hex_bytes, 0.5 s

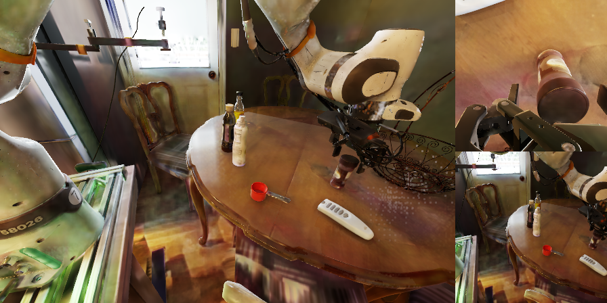R 382 312 410, 12 99 4, -28 0 96, 84. Camera 412, 1 55 84, 100 -1 0

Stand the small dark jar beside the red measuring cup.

7FB80380580A7FC80CA5A
